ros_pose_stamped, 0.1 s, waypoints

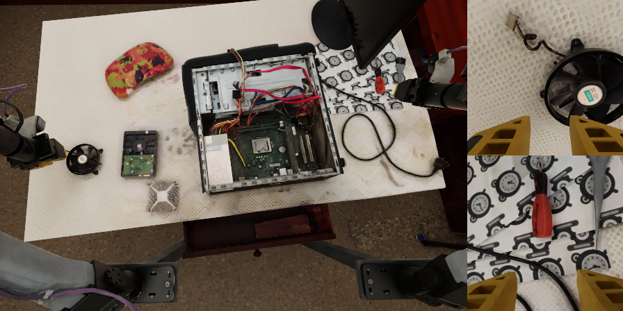R 483 -425 97, 54 12 -83, -9 -97 -20, 39. L 301 566 80, -1 0 -100, 40 -92 0, 24. Camera 150 78 706, 24 -1 -97, -1 -100 0
right_pose: {position: {x: 0.4831, y: -0.4248, z: 0.0968}, orientation: {x: -0.955, y: 0.072, z: -0.275, w: 0.086}}
right_gripper: {position: 0.0393}
left_pose: {position: {x: 0.3015, y: 0.5660, z: 0.0796}, orientation: {x: -0.979, y: -0.204, z: 0.006, w: 0.001}}
left_gripper: {position: 0.0244}

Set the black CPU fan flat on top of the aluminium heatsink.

right_pose: {position: {x: 0.4831, y: -0.4250, z: 0.0968}, orientation: {x: -0.954, y: 0.074, z: -0.278, w: 0.085}}
right_gripper: {position: 0.0404}
left_pose: {position: {x: 0.2993, y: 0.5631, z: 0.0746}, orientation: {x: -0.979, y: -0.203, z: 0.009, w: -0.001}}
left_gripper: {position: 0.0245}
